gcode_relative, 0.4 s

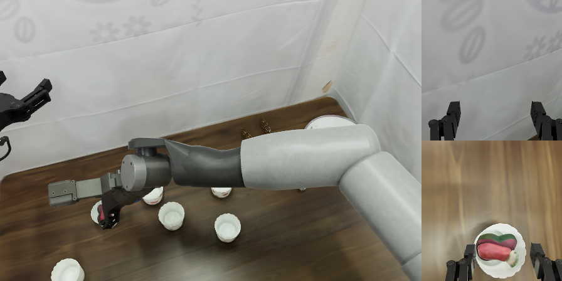R 498 194 74, 29 48 -83, 96 -13 26, 57. L 574 211 416, 82 -56 -14, -56 -83 0, 72. Camera 123 74 801, 52 -20 -83, -36 -93 0

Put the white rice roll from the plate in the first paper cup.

T1 G91 G1 X-1.3 Y0.2 Z-0.5 A0.6 B0.3 C-0.3 S55.4
